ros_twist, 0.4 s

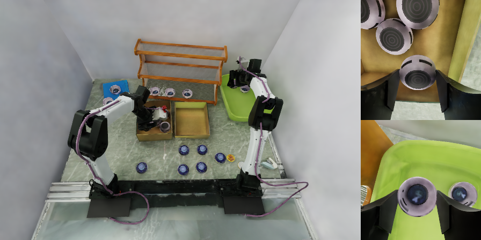R 619 -364 98, 73 24 -64, 28 -96 -3, 64. L 333 163 64, 7 -34 -94, -100 -7 -5, 64. Camera -129 6 854, 53 -3 -85, -2 -100 2

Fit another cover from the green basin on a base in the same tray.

right_twist: {linear: {x: -0.205, y: 0.114, z: 0.135}, angular: {x: 0.37, y: 0.26, z: -0.04}}
right_gripper: {position: 0.050}
left_twist: {linear: {x: -0.002, y: 0.002, z: -0.046}, angular: {x: 0.04, y: 0.10, z: 0.00}}
left_gripper: {position: 0.050}
